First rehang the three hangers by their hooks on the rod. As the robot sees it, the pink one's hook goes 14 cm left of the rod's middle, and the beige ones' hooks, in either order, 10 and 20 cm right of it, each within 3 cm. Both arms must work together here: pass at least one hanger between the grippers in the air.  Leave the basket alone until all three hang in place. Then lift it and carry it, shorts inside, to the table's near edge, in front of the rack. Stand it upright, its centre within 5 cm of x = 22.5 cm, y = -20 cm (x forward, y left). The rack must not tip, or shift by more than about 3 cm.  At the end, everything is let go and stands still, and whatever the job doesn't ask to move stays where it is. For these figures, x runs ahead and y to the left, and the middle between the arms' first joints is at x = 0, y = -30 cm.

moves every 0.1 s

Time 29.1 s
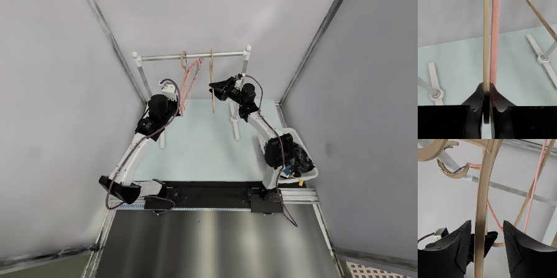C559 R501631416421484559498597524041 L460640395521528594597500478006

hold
hold
hold
hold
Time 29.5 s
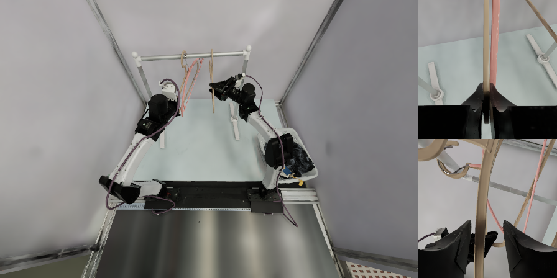C559 R501631416421484559498597524041 L460640395521528594597500478006

hold
hold
hold
hold
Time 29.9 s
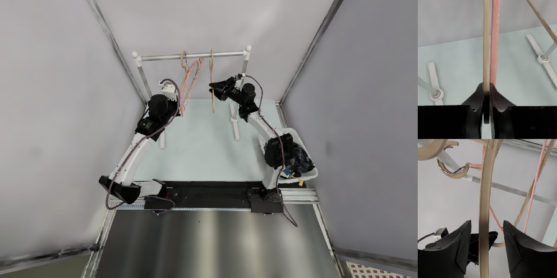C559 R501631416421484559498597524041 L460640395521528594597500478006

hold
hold
hold
hold
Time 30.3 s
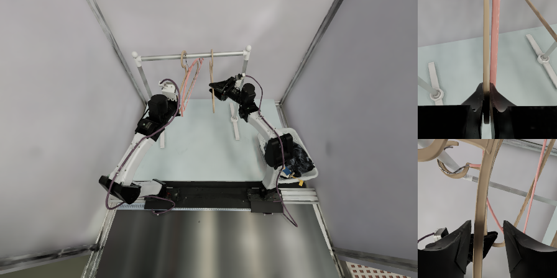C559 R501631416421484559498597524041 L460640395521528594597500478006

hold
hold
hold
hold
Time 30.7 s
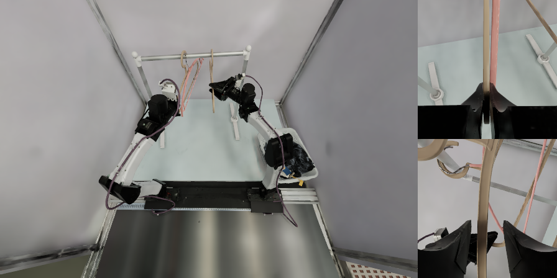C559 R501631416421484559498597524041 L460640395521528594597500478006

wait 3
R508502494 L495496500501499500495
R516503488 L490491500503499500495
R528510478 L479489497504498500495
R536511468 L469488494504497500495
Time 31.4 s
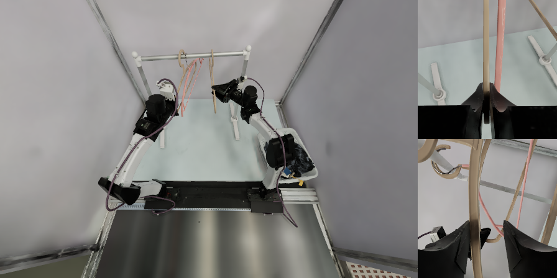C559 R506637415422487561500598521041 L457639395520526595598500479006

R537517459502497501500 L471487490504497500495
R534523457504496502500 L479486487503499500495
R530535457504494501500 L491488485503501500495
R528545460503494501500 L496491485
